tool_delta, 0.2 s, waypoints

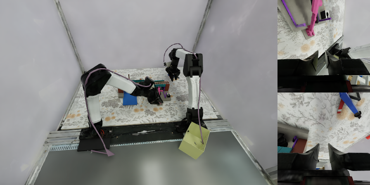R 310 628 841, 1 100 9, 90 -5 43, 33. L 151 619 562, 71 63 32, 69 -71 -14, 28. Camera 707, 0 69 73, 100 0 0

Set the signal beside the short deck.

R522519508481496471501 L500500500500500500501
